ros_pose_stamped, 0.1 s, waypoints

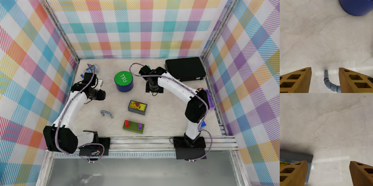R 307 -89 171, 27 -10 -96, -10 -99 8, 57. L 271 273 168, 37 -5 -93, -12 -99 1, 37. Camera -172 1 967, 50 1 -87, -1 -100 -1
right_pose: {position: {x: 0.3066, y: -0.0891, z: 0.1714}, orientation: {x: 0.989, y: -0.043, z: 0.138, w: 0.044}}
right_gripper: {position: 0.0568}
left_pose: {position: {x: 0.2707, y: 0.2727, z: 0.1682}, orientation: {x: 0.980, y: -0.061, z: 0.187, w: 0.015}}
left_gripper: {position: 0.0370}

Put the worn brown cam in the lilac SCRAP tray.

right_pose: {position: {x: 0.2970, y: -0.0655, z: 0.1780}, orientation: {x: 0.975, y: -0.088, z: 0.192, w: 0.076}}
right_gripper: {position: 0.0577}
left_pose: {position: {x: 0.2702, y: 0.2731, z: 0.1679}, orientation: {x: 0.980, y: -0.060, z: 0.189, w: 0.008}}
left_gripper: {position: 0.0376}
